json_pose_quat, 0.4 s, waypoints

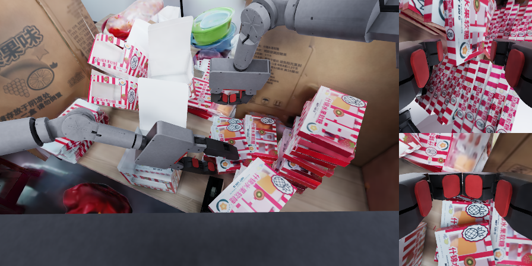R 721 -122 206, 40 -3 -92, -8 -100 0, 1. L 444 -75 188, 8 -82 -57, 1 -57 82, 106. Base. Head 0 54. Camera 137 0 801, 58 1 -82, -1 -100 -1
{"right": {"position": [0.721, -0.122, 0.206], "rotation": [0.006, 0.978, -0.038, 0.204], "gripper": 0.001}, "left": {"position": [0.444, -0.075, 0.188], "rotation": [0.463, 0.886, 0.022, 0.033], "gripper": 0.106}, "base": [0.000, 0.000, 0.000], "head": [0.000, 0.948]}

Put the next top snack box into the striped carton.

{"right": {"gripper": 0.000}, "left": {"position": [0.446, -0.102, 0.167], "rotation": [0.462, 0.886, 0.023, 0.033]}}
